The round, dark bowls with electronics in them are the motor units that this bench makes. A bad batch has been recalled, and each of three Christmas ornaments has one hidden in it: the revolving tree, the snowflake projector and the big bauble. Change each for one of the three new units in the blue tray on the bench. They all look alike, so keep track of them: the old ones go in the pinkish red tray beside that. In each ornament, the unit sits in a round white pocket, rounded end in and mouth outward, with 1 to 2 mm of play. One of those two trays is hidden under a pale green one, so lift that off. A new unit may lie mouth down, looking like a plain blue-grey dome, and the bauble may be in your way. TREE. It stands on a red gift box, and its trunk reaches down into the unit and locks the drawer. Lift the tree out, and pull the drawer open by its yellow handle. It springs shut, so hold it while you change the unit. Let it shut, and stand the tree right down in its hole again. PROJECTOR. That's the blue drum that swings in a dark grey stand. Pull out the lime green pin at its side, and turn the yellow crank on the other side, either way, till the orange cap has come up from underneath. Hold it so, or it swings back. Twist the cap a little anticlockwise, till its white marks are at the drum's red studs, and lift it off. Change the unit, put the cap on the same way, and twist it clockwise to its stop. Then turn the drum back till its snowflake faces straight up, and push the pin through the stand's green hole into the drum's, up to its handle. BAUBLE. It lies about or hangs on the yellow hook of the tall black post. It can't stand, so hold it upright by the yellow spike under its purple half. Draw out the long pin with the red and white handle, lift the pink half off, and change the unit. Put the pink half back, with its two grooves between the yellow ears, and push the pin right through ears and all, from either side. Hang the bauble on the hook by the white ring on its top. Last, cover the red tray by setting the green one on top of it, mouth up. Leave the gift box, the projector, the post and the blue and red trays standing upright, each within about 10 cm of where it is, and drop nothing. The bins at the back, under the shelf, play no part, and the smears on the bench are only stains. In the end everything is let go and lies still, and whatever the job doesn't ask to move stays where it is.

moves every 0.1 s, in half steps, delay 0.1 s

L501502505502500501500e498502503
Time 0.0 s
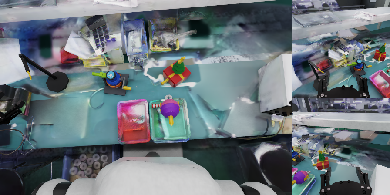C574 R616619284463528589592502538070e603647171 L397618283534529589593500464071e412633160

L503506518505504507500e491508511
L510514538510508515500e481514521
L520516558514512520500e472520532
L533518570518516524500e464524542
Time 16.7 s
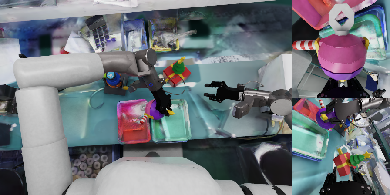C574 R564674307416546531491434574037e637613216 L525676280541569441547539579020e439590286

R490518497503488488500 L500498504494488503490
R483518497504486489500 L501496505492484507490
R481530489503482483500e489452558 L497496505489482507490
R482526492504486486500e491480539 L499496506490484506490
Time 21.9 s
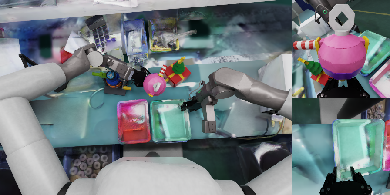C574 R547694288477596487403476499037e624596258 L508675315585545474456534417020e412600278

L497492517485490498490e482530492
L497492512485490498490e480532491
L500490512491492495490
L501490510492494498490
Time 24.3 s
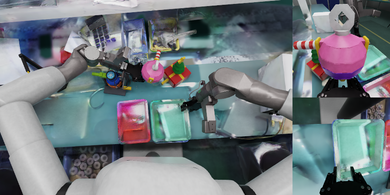C574 R547694288477596487403476499037e624596257 L505674321590536477475500403020e409608277

hold
R501506498508500507500
R504514498515498514500
R506518494516500516500
R506516494514500515500
R503510495508500509500
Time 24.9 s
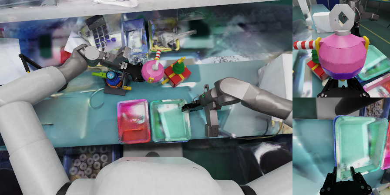C574 R548696288469595497405469494037e628600251 L505673321590536477475500403020e409608277

R501510494
R499514497e495488509
R499516497e492486514
R502512504
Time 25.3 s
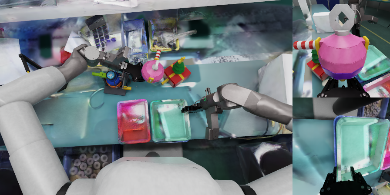C574 R548699287466594499406466493037e630601248 L505673321590536477475500403020e409608277

R501510503
R501512503
R500510500
R500510500
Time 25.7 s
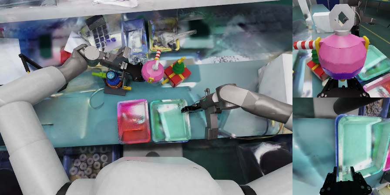C574 R548701287466594499406466493037e629600249 L505673321590536477475500403020e409608277

R500508500
R501508498
R500508500e495490509
R500510500e494490510
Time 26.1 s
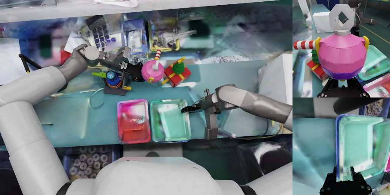C574 R548702287466594499406466493037e629600250 L505673321590536477475500403020e409608277

R502506504
R501506503
R501508503
R500508500
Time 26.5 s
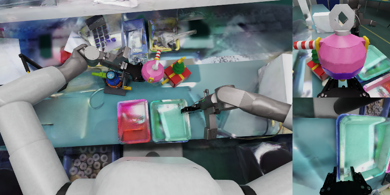C574 R548704287466594499406466493037e628599251 L505673321590536477475500403020e409608277

R500508500
R500508500
R500508500
R500506500500502500463
